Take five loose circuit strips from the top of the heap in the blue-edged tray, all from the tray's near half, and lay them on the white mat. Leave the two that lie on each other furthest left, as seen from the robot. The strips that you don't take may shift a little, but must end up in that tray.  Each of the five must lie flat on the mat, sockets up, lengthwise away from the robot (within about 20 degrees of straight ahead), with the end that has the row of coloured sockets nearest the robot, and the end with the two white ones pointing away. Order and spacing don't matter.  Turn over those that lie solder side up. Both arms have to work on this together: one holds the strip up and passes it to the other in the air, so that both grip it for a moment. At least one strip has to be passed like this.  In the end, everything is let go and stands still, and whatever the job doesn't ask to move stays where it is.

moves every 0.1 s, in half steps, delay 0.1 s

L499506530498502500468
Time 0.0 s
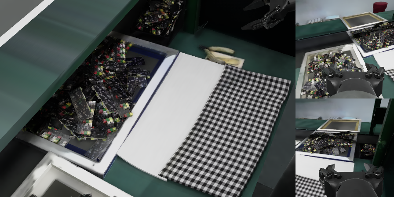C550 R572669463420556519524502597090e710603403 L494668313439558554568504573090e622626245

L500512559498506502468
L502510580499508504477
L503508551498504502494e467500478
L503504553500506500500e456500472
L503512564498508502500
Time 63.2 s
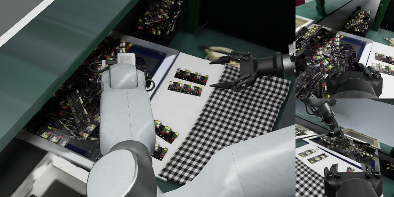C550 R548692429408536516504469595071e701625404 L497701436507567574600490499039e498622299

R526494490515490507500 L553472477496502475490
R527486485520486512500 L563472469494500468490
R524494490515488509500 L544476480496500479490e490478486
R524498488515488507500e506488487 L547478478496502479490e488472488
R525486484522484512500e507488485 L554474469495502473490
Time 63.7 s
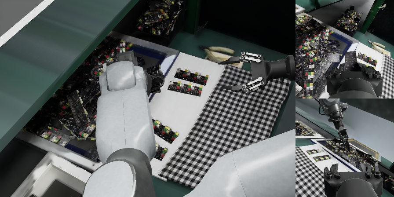C550 R554688425404525509497455589071e704620402 L509695429522567571595468500038e498619293

R522494492515490509500 L541480475496500479490
R524496492515490507500 L545478478496500477490
R525486484520484512500 L558472472495502469490e490474486
R522494490515490509500 L543480477496502479490e485464493
R522494492515490509500 L539482475493500481490
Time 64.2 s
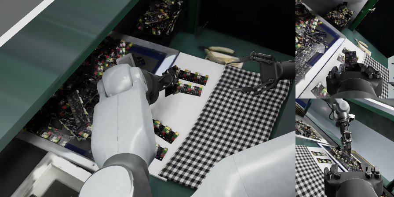C550 R559684421401514500492440580071e705618401 L521689422538563568584446502039e497615289

R525484484520484512500e505486538 L556474470493500470490
R520492491515488507500e505482552 L543482475496502479490
R520492481515486509500 L545480478496502479490e491474494
R525486476520482514500 L558470470494500468490e490468490
R520494491515488509500e499484553 L541482473496500479490
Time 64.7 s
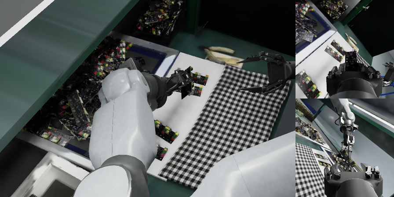C550 R563680418401505491490429570071e706616406 L530684417549558565572431506039e495611287

R519492495515490509500e498480569 L543484473496500479490
R527486472521480510500 L559472468493500470490e498484489
R522494482515486507500 L547480474494502477490e492474499
R518490489515488509500e494484554 L543480475496502479490
R523484484520484514500e489478571 L554474469495500471490
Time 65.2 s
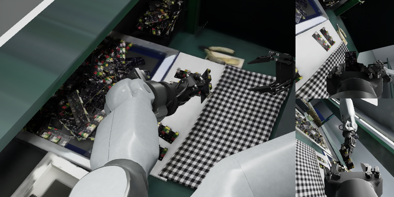C550 R569676414402497479491417555071e705613416 L542678409562548562554416510039e495606284

R520492479515484507500 L546482472496502477490
R521494484515486507500 L548482472494502477490e494480501
R526484480520484514500e485478560 L556472470493500470490e492476501
R518490491515488509500e482478568 L545484474494502479490
R516492477515482507500 L545482474494502477490
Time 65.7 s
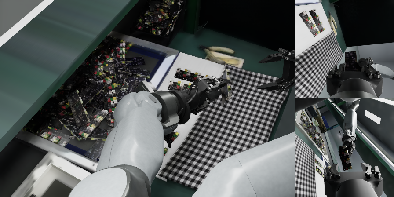C550 R574671410406491467495409540071e703609428 L553673402572535560533407515039e494604282

R519484473522482512500 L554472469493500470490e499490496
R513490484517488509500 L546482472494500477490e493482503
R495492485509492506500e486494532 L541484475495502481490
R484490479509492506500e484500530 L541478477496500479490
R482486474507490505500 L543480475496500479490
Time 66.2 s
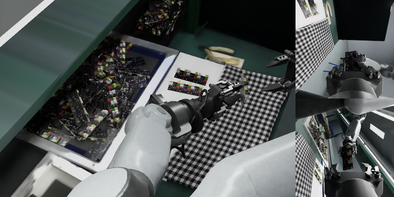C550 R576669405411490455498404527071e701607436 L563668396577523559513403520039e494602282

R487490481505494505500 L532486481497502483490e491480517
R484494485 L520490491499502492490e484468530
R482498489 L507498495
R483496491 L505498497
R485496491 L504496499e489474525
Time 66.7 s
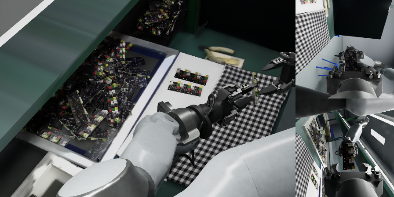C550 R572667401413489452499403524071e699609437 L567666393579517558505402522039e493599284

R487496492 L504496501e486466532
R489496494 L504498499
R491498496 L502498498
R489498494 Le491470529
R491498494 Le487462538
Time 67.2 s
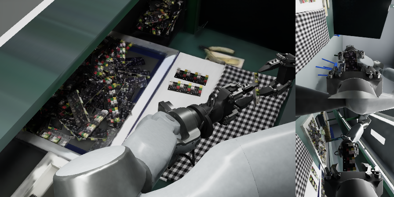C550 R569667399413489452499403524071e699611437 L568666393580517558505402521039e491597287

R494498497
hold
hold
hold
hold
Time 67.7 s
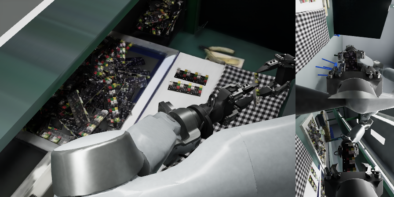C550 R568666398413489452499403524071e699612436 L568666393580517558505402521039e490593291

hold
hold
hold
hold
R500502500500500500460
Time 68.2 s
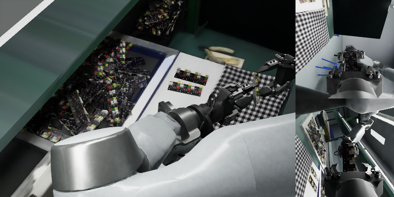C550 R568666398413489452499403524071e699612436 L568666393580517558505402521039e490592292

R498506500500500500460
R498506500500500498460
R500502500500500498460
R500502500500500500462
R500502500500500500462
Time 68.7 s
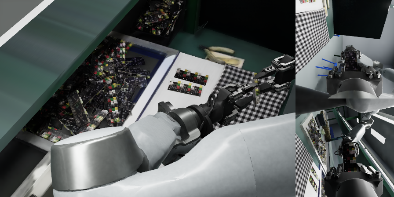C550 R568667398413489452499403524039e699612436 L568666393579517558505402521039e490592292

R500502500500500500462
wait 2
L502500500500500500516
L502500500500500500516
L502498500500500500514
L498502500498500500505
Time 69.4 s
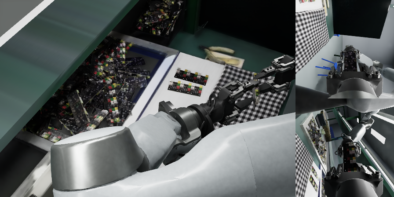C550 R568667399413489452499403524039e699612436 L568666393580517558505402521051e490592292

hold
L498504500
hold
R521506520496504497490 L475500483499498504500
R541512542491508494490 L453498469501498508500
R538518537493508493490 L460496472501498506500
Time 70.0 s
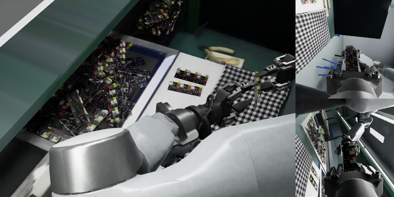C550 R570667401412488454499404527039e699611436 L565666391579518558507403522053e490590290

R514522535488512490490 L473504481499496514500e500458490
R498522542478520486490 L475512479500494524500e500446488
R493526541475524483490 L479512480499494526500
R491526537475522483490 L485514481499496526500
R487522536475522483490 L486512485499496526500
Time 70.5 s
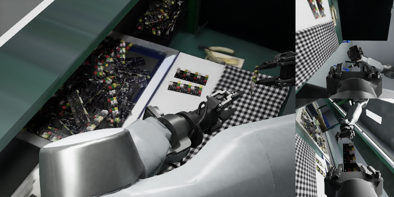C550 R572673412405493470493410543039e702609433 L557669386571533562524405522053e491580283

R487520536475522483490 L486510487501494527500
R488520534475522483490 L488512486501494527500
R488522534477522484490 L491512484500494524500
R486522534476522486490 L488510486500494524500
R486522534474524485490 L488512486499496526500
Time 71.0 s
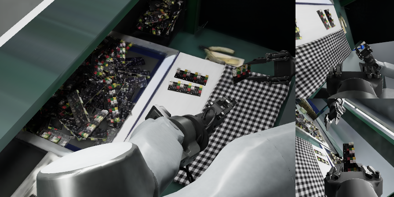C550 R568680423400503491492424564039e703608429 L552673383557549566545414525053e494575274

R485520536475524483490 L488512486501496527500
R486518534475522483490 L490512486501494527500
R488518534476520486490e510504465 L490512486499494526500
R485518536476520486490e512508457 L492510486500496524500
R486518546476526486490 L488510488502494525500e516508466
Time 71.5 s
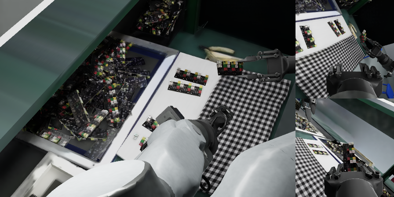C550 R565686431402517507495440580039e704608427 L547677380540561568563428528053e497572268

R485516540476524486490 L488512486499494526500e516514466
R483516538476522486490 L492512488500494524500
R481514539476522486490e501520470 L494510491502496525500
R481512539476522486490e501528464 L493514484500494524500
R482510545478524488490 L493514484500494524500
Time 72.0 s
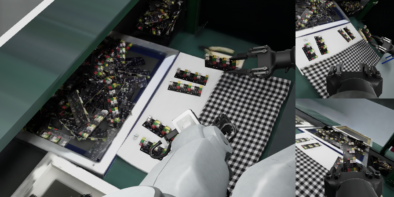C550 R563694441409536521506460592039e705610421 L542681377519568570578446531053e500573262

R480512543478524488490 L495516485500494524500
R480514541476524486490 L495516485500494524500
R478510541476522488490 L497516485500496524500
R476508542478522488490 L494516487500496524500e495532505
R478512543478522488490 L494516487500496524500e495536507
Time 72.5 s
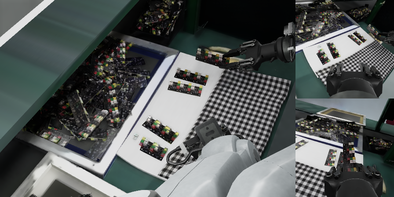C550 R560701452424557530524482595039e701621417 L537685374494570571588470537053e499577264

R474512544478522488490 L492514486500494524500
R475526546480522488490 L494516487500494522500
R472530544483520493490 L498516487498496520500
R480528531487514494490 L500514490498498514500
R485524518494506497490e477514535 L501510494500498510500
